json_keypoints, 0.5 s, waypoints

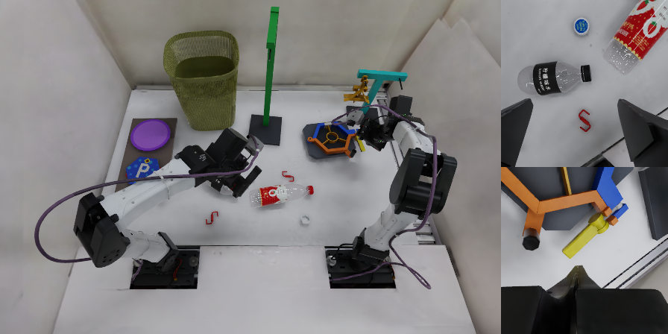R 398 -388 96, 48 22 -85, 80 -50 33, 0. L 226 91 165, 46 -33 -82, -68 -73 -9, 90. Camera -190 44 943, 50 -1 -87, -1 -100 0
{"right": {"points": [340.7, -414.2, 197.5, 390.4, -382.9, 92.4, 406.5, -392.9, 98.9]}, "left": {"points": [170.7, 130.6, 264.2, 188.8, 51.2, 160.3, 263.7, 130.9, 170.6]}}

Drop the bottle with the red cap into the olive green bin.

{"right": {"points": [341.1, -413.0, 193.6, 389.1, -380.1, 88.1, 405.8, -390.3, 94.5]}, "left": {"points": [192.4, 74.2, 233.9, 172.0, -0.5, 127.2, 271.7, 45.0, 132.6]}}
